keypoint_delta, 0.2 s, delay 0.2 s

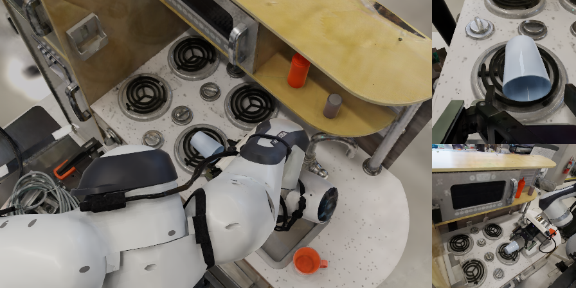R 3 1121 502, -59 57 57, 69 -1 73, 78. Camera 1155, 0 90 43, 100 0 0

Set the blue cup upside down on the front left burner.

R468461526541555461533557456
